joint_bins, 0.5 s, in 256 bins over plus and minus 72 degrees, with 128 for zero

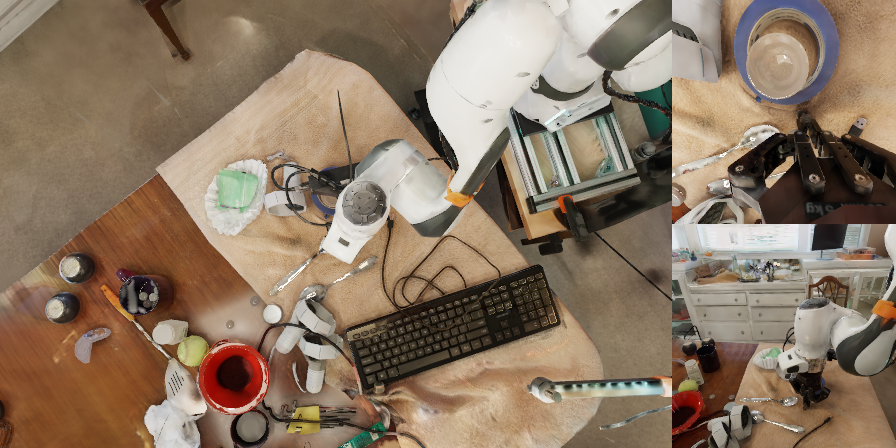R joints 10 23 10 -134 -13 155 -58, 477 184 34, 0 0 -100, -100 3 0, 13. Camera 555 292 1152, -3 -11 -99, -97 26 0

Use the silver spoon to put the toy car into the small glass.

141 121 120 131 115 119 161 0
